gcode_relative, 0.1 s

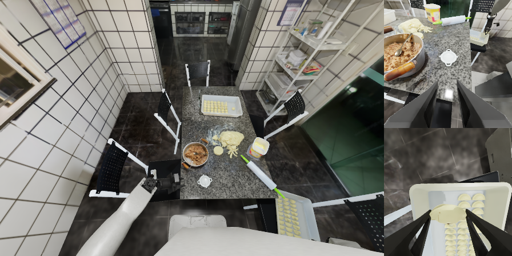R -6 -705 -163, -22 8 -97, 32 95 0, 68. L 341 114 93, 18 -83 -52, -98 -21 0, 40. Base. Camera 159 61 913, 59 0 -80, 0 -100 1

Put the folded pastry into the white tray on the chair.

T1 G91 G1 X-1.4 Y-2.6 Z-1.7 A0.0 B0.0 C0.0 S67.4
T2 G91 G1 X-0.5 Y-0.3 Z0.0 A-0.1 B0.1 C-0.1 S40.0
